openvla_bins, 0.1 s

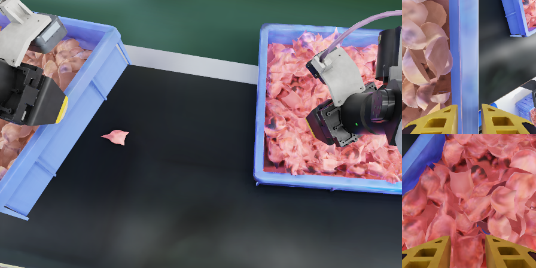R 192 -29 775, -31 -2 95, 83 -49 26, 24. L -186 -34 625, 49 24 84, 80 24 -54, 14. Camera 800, 0 -38 -93

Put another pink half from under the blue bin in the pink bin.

129 129 131 128 128 127 56 128 128 128 128 128 128 0
